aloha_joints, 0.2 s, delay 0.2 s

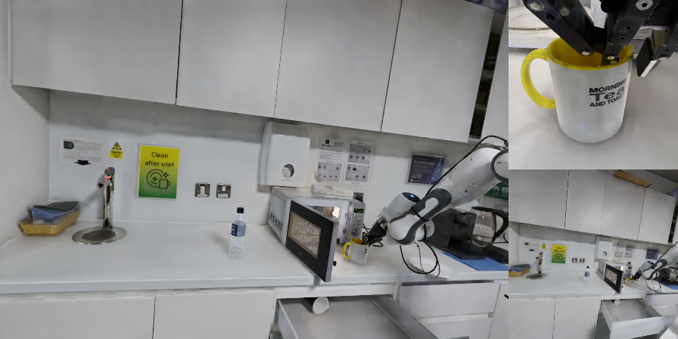R joints -4 0 -7 -145 -9 180 11, 582 -103 82, 54 -13 -83, -22 -98 1, 27. Camera -115 962 509, 86 -50 -11, -49 -87 11
[-0.071, 0.007, -0.124, -2.529, -0.156, 3.136, 0.185, 0.31]

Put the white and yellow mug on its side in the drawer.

[-0.078, 0.031, -0.114, -2.498, -0.120, 3.132, 0.152, 0.00]
